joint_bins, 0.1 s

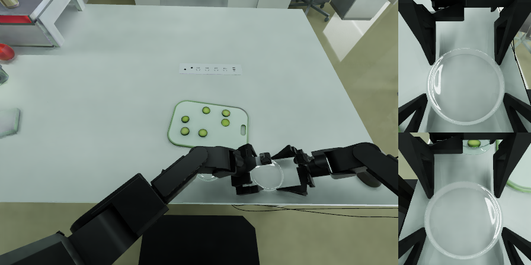R joints -10 49 34 -82 2 64 -16, 388 -239 21, 0 78 -62, 100 0 0, 99. L joints 15 -1 -47 76 7 -44 -31, 388 -173 21, 1 -79 -61, -100 0 -1, 99. Torso joints 40. Base. Camera 218 22 577, 49 -1 -87, 1 -100 2

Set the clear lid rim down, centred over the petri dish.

128 128 128 128 128 128 127 243 128 128 128 128 128 128 127 242 128 128 128 128
